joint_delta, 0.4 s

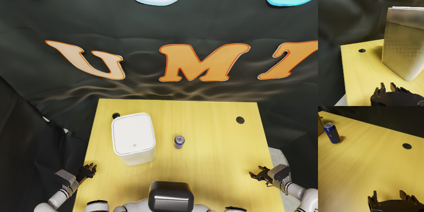R joints -10 79 -51 -62 -100 -90 99, 247 -513 120, 50 27 -82, 50 -86 2, 64. L joints 16 -112 24 86 104 103 -100, 235 415 134, 75 -32 -58, -38 -93 3, 21. Camera 33 15 1216, 49 3 -87, 4 -100 -1

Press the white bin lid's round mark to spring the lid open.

L461633468639386609263479
